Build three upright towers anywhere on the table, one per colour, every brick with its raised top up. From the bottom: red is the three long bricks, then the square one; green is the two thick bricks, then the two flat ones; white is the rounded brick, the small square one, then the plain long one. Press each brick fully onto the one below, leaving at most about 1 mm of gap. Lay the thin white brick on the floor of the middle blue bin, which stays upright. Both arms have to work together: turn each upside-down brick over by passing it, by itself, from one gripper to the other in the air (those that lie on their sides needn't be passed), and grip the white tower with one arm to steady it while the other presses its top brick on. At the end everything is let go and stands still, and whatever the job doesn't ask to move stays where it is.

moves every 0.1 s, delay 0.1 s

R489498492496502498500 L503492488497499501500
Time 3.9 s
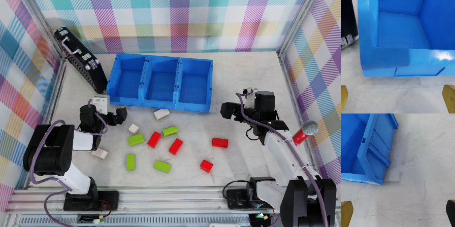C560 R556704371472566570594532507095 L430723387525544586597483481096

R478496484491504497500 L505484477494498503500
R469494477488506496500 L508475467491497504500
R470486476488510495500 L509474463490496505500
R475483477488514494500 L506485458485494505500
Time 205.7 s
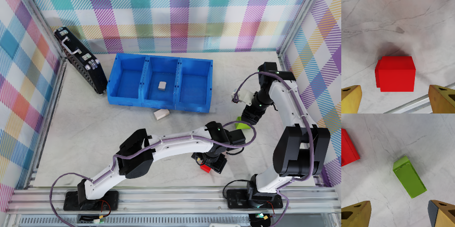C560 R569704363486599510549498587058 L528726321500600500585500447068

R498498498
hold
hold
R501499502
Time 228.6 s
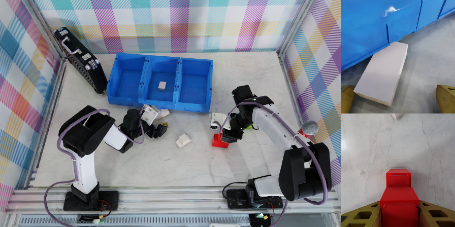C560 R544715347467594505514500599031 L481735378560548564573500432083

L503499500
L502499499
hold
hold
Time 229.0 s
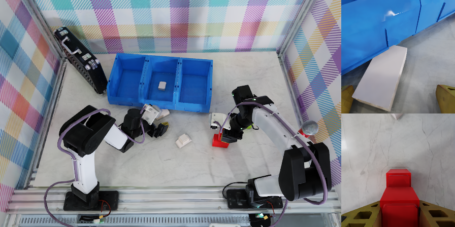C560 R544715347467594505514500599031 L481735379560548564573500431083

R500501500 L501499500500500500460
R500503500499500499490 L500499501500500500460
R501505499498500499490 L500499501500500500460
R502507498497500498490 L500499500500500500460
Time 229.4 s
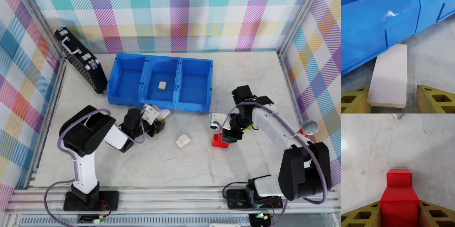C560 R544716347467594504514501599031 L482734379560547564573500431035

R504509495496500497490 L500499500500500500465
R507513492494500495490 L500500500500500500470
R510517488493500493490 L500500500500500500470
R513519485492500492490 L500500500500500500470
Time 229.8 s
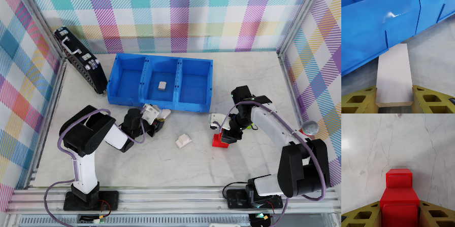C560 R544717347467594503514502599031 L482734379560547564573500431031

R515523480490500491490
R518526476488500489490
R518526476488500489490
R517524478489500489490
R513518484492500492490
R510514488494500494490
R508511490495500495490
R507511490495500496490
R505509492497500497490
R504507494498500498490
R503505496
R502503498499500499490
R501501499500500500490
R499499501501500500490
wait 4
R500500500501500500529
R500500500501500500529
R500500500501500500525
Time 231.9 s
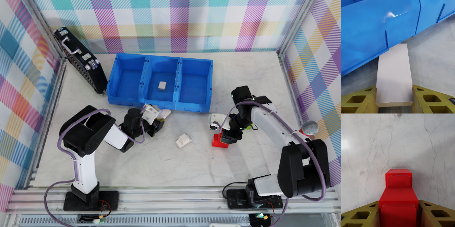C560 R544717347467594503514502599046 L482734379560547564573500431031

hold
R500498501
hold
hold
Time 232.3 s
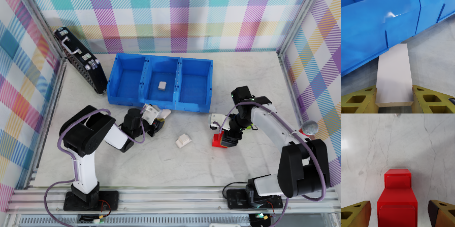C560 R544717347467594504514501599059 L482734379560547564573500431031

R502491500 L498499495
R505485499 L496499490
R508473499500501501500 L493499481
R511462498 L490498473
R508458498500505504500 L488488470
R503461494500509506500 L487479471
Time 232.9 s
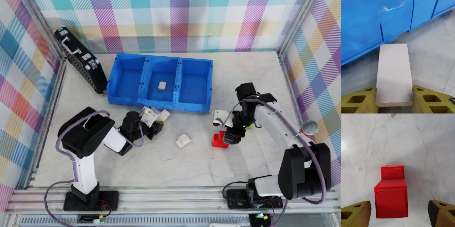C560 R547711349467594507518499598059 L480734374561547564572500431031

R497469490499514510500 L490468476498499498490
R491473492499519514500 L492465478495498496490
R487476495498522517500 L497475478488498492490
R485479496498523519500 L500489477482498490490
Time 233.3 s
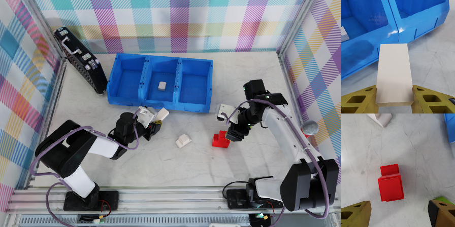C560 R548703348463592516532497595059 L480719369564540565572498431031

R485484497497523520500 L505499476477499487490
R484485500497523522500 L510499476476500484490
R484484504498522523500 L514491478477500480490
R483484506499521524500 L516484480478500478490
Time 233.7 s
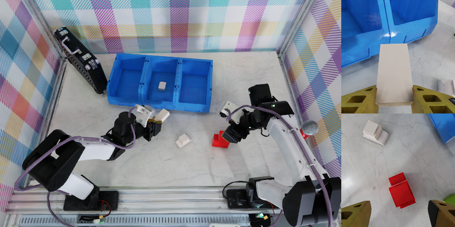C560 R545699346454586523553506585059 L482716365567542561573477435031

R483484506499520525500 L517481481478500477490
R483483507499519525500 L518478482479500477490
R483483508498518526500 L519476484480500476490
R482482509498517527500 L519474485480500476490
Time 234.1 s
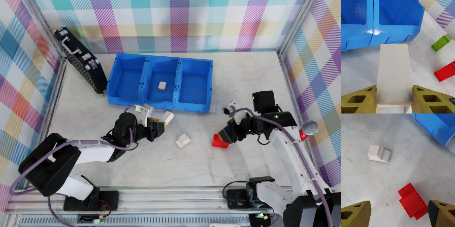C560 R542698346444577532567520571059 L486712360575539554566450445031

R482483508497516528500 L519471486481500475490
R482482508497515528500 L520465487483500474490
R483481509496513529500 L521461488485500473490
R483480509496512529500 L521460489486499472490
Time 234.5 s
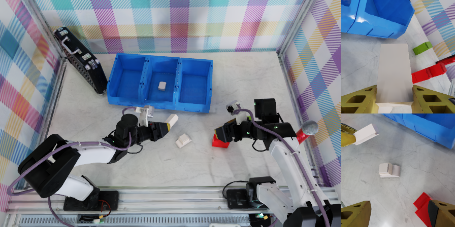C560 R538697346434565538572540556059 L491709356581535548555427460031

R483480509496510530500 L520459489486499472490
R483480508496508530500 L519460489485499472490
R483478508495506530500 L517463489484498473490
R483477508495505530500 L516465490484497474490
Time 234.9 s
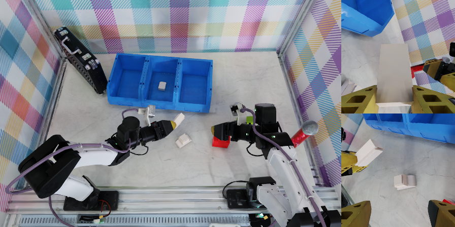C560 R535697346425551542566562541059 L498701352587522545536410475031

R483477507495503529500 L515468491484497474490
R483477506494501529500 L513470494484496475490
R483475505494499529500 L510474497485495478490
R483475505493497528500 L508476498487495480490
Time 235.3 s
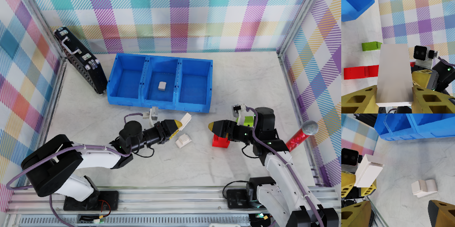C560 R531696348418536544550582527059 L504694348590510542515401491031

R483476504492495527500 L504480501492495485490
R482475502492493526500 L500485504496496490490
R482474500492490525500 L498489505500496494490
R482473499491489524500 L498491505501497496490
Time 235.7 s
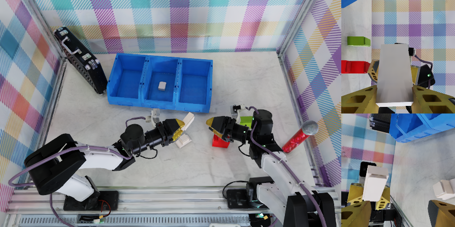C560 R527696349411521540528595512059 L506690346590504543503400502031

R481471499494489521500 L498492504502497497490
R480472498497489517500 L498493503502498498490
R482474497500490513500 L499494503502498498490
R485478498503493509500 L499496502
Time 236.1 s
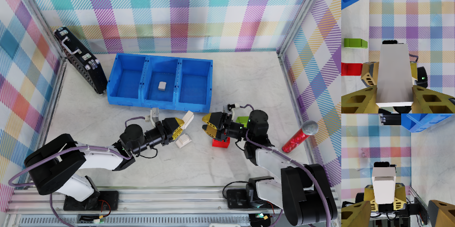C560 R521693350405508530507600497059 L506689347589501545501400502031

R488482499504495506500 L499497501
R488485500505496505500
R489488502505498504500
R489489504505499503500
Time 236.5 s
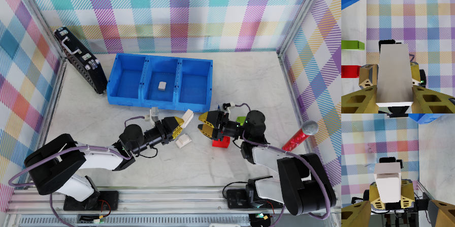C560 R518691349403504526503600495059 L505688348589500546499400500031

R492488504506500502500
R496488506506501502500
R498489507507501501500
R498489506507501501500
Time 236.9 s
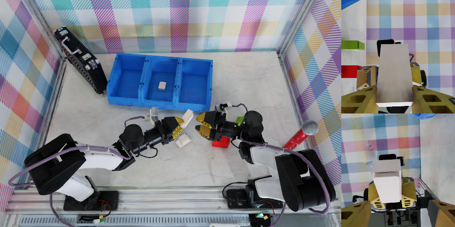C560 R517691348403503524502600494059 L505688348589500546499400500031

R498489506507501501500
R498489507507501501500
R498490506506501501500
R498491505505501501500
R499494503504500501500
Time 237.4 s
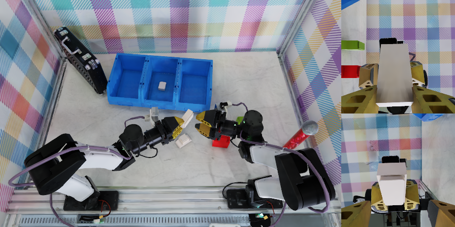C560 R516689349403502525501600497059 L505688348589500546499400500031

R500497501
hold
hold
hold
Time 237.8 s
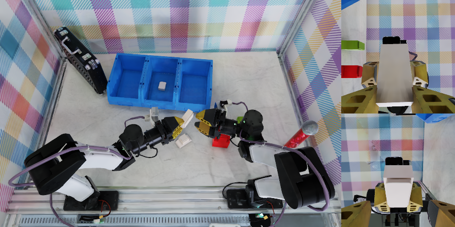C560 R516688350403501525501600500059 L505688348589500546499400500031

hold
R494500501
R488500503
R485500504499500500500
R486501505
R489500506
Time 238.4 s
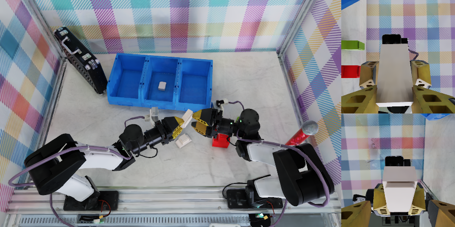C560 R512688350403501523501600500059 L505688348589500546499400500031

R493501505499502500500
R494501505
R493501505498502501500
R491500504
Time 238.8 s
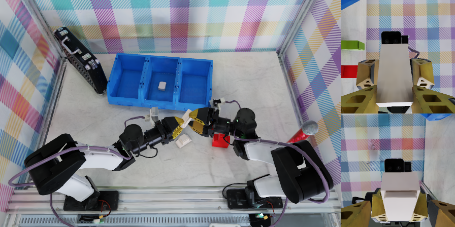C560 R510688351403501524501600499059 L505688348589500546499400500031

R491500504
R494499504
R497499504
R499500503
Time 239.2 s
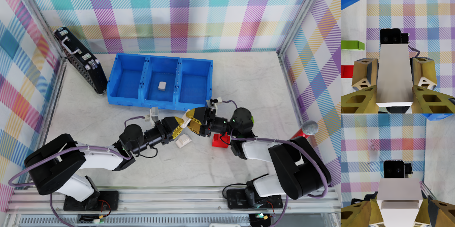C560 R507688352403500524500600499059 L505688348589500546499400500031

hold
hold
hold
hold
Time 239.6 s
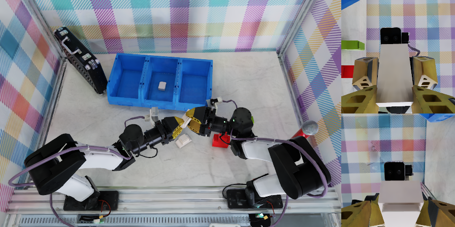C560 R507688352403500525500600499059 L505688348589500546499400500031

hold
hold
hold
R500500500500500500460
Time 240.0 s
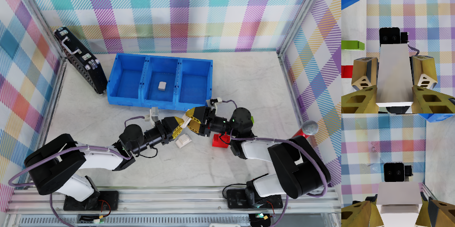C560 R507688352403500525500600498059 L505688348589500546500400500031

R500500499500500500460
R500500499500500500460
R500500500500500500470
R500500500500500500470
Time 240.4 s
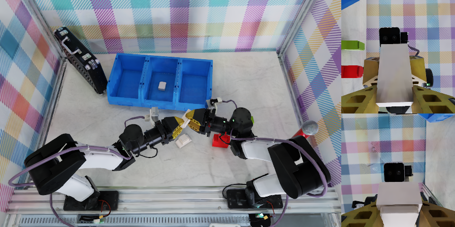C560 R507688352403500525500600498031 L505688348589500546500400500031

R500500499500500500470
L500501500500500500523
L500501500500500500523
L500501500500500500521
hold
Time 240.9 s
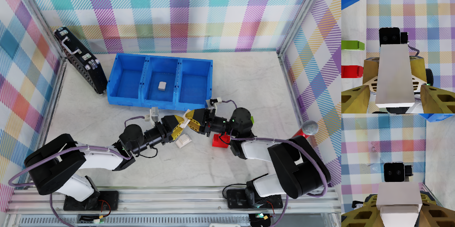C560 R507688352403500525500600498031 L505688348589500546500400500053

hold
hold
hold
R502500500 L492501496
R504500499 L484500492
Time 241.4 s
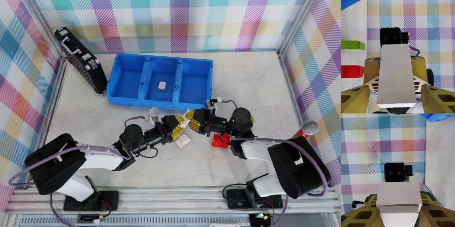C560 R507688352403500525500600498031 L505688348589500546500400501053

R506502499498500498490 L476500488502501501500
R506504498496500496490 L472495486505501502500
R505509497490501491490 L478502490510502507500
R504516498486502486490 L485509494513503511500
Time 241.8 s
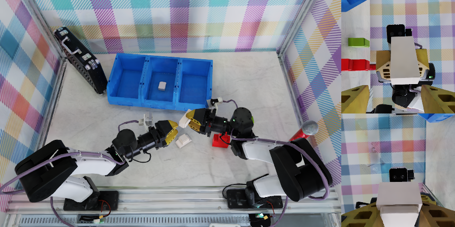C560 R508687352403502526501600496031 L498689343589501546502400497053

R502521500481503482490 L493518497516504516500
R501528501478505480490 L496522497518504518500
R501535499474505478490 L497522497520504519500
R502538496473505477490 L497524498521504520500
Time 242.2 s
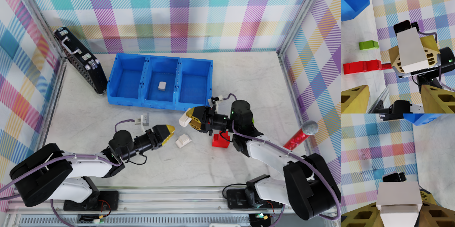C560 R508688353405516528512598484031 L497693342590505544515403482053

R503536495474505476490 L497527499520504521500
R504533493475504476490 L496528499520504522500
R505533492475504476490 L496528499520504522500
R506535491474504476490 L495528499521504521500
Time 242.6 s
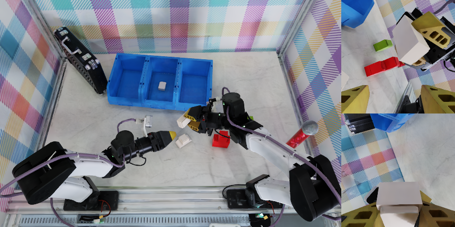C560 R507693355414542527530587462031 L496700341589514543533415459053

R506538490473504476490 L496529500520504521500
R507536488473504476490 L496529500520504521500
R507533488473504477490 L496525500521503521500
R508531487473505477490 L495525500522503521500
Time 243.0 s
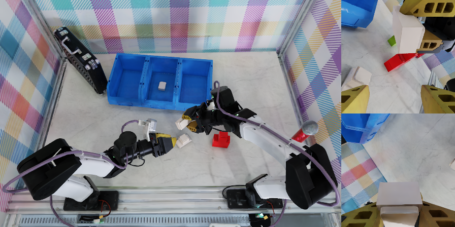C560 R506699355424561521543573446031 L496707341588522542544430444053

R509530486472506477490 L495526501522502521500
R509530484472506477490 L496528500521502521500
R510529483471506477490 L496526501521502521500
R511528482471506476490 L495522502522502520500
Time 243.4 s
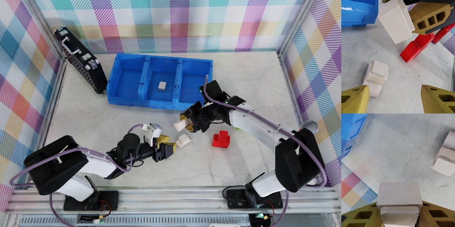C560 R505706356439579510552549430031 L495716340584532543553456428053

R512527482471506476490 L495520503523501519500
R513526480471506476490 L495520503523501519500
R514526478473505478490 L498517505521501516500
R515525476476504480490 L500511508518500511500
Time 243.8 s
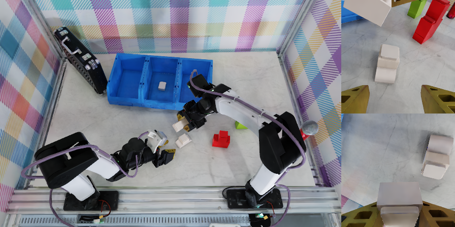C560 R504711357452588499555529421031 L494724339580539546556479420053

R515522475479503482490 L502507509515500507500
R514516477483502486490 L503500508512499503500
R512514479486501489490 L505495509509499500500
R512513480488501490490 L507493509507498498500
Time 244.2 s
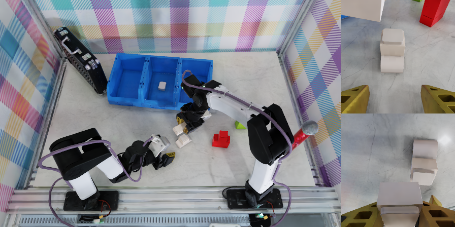C560 R504715356461592490555514418031 L494730340576543548556495417053

R510514480488500491490 L508495509506498498500
R510515481489500491490 L509496509505498498500
R510515481489500491490 L511495510505498497500
R510513482489500492490 L511491511505498496500
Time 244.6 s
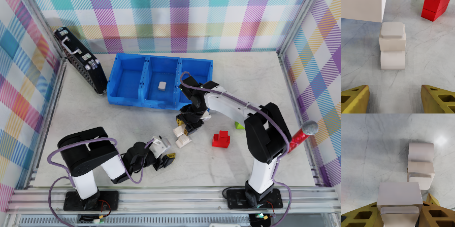C560 R505718355465593488555510417031 L494733340575544549556499417053

R510511482490500493490 L510489510504498495500
R510509483490500493490 L508487508504499495500
R510507483490500493490 L508487508503498495500
R510507483490501494490 L507489507503498496500
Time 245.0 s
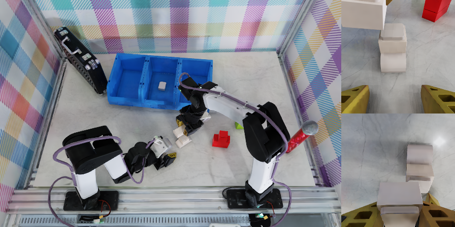C560 R505719355466593487556509417031 L495733341575543550556500417053

R510507483490501494490 L507490507502498496500
R510506483491500494490 L506491506502499497500
R509504485492500495490 L503494504
R507502489494500496490 L501498502
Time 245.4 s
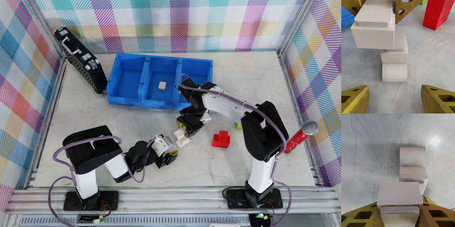C560 R506720353469593483556503417031 L496730342576540552556500417053

R505500493496500498490
R502499497
R501499499
hold
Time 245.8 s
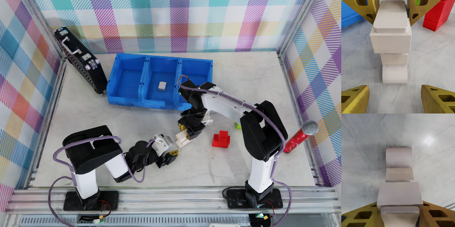C560 R507721351471594480556499417031 L496730342576540552556500417053

hold
hold
L504502503
L508505506
L511507508
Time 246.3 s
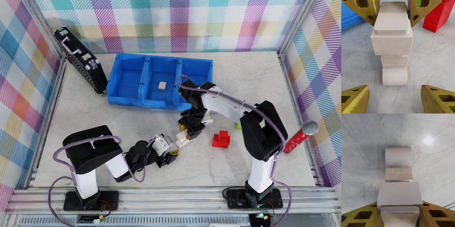C560 R507721351471594479556499417031 L497730343576539552556500417053

L510509507
L508507506
L504505503
L503505503
